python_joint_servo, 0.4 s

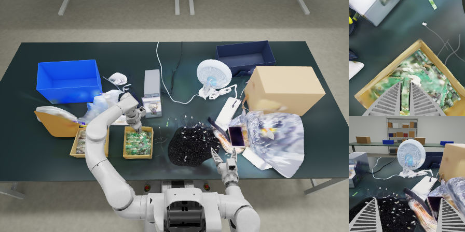R joints -143 3 9 -167 4 -24 6, 360 -261 233, 94 -1 -35, 0 -100 3, 119. L joints -28 41 114 -77 -75 69 -24, 553 272 96, 2 -2 -100, -66 -75 0, 16. Camera -126 37 1401, 52 -1 -85, -1 -100 1
right.servo_j([-2.493, 0.060, 0.151, -2.908, 0.067, -0.423, 0.101])
right.gripper.move(0.119)
left.servo_j([-0.489, 0.709, 1.998, -1.339, -1.312, 1.206, -0.425])
left.gripper.move(0.016)

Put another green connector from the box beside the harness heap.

left.servo_j([-0.502, 0.725, 2.100, -1.349, -1.218, 1.083, -0.529])
left.gripper.move(0.018)
